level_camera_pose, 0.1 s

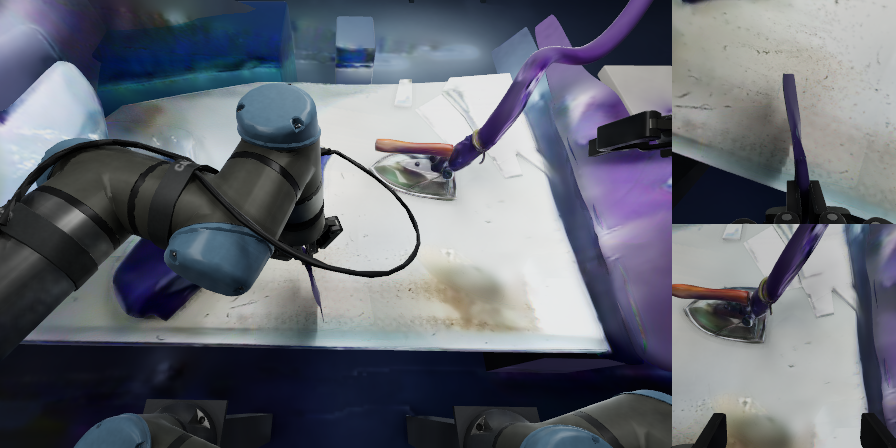R 375 324 291, 2 88 48, 100 0 -3, 88. L -57 521 228, 0 100 0, 94 0 35, 9. Camera 746, -1 87 49, 100 1 0
R594581323502588548600500497088 L486630307500600500594500535009

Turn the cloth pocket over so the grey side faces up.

L485630307500600500594500533000
